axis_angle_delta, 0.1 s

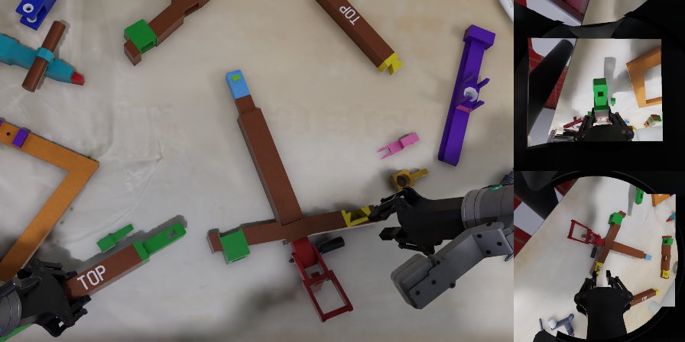R 297 -105 114, 5 42 -91, 71 62 33, 24. L 207 282 65, 18 -44 -88, 84 54 -10, 26. Camera 178 198 848, 24 -18 -96, 1 -98 18

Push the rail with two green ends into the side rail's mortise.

right position: -0.1 0.9 -0.5; rotation: 0.06 -0.41 0.91 9.8; gripper: 2.4
left position: 1.9 -1.2 0.6; rotation: -0.04 0.18 0.98 8.7; gripper: 1.4
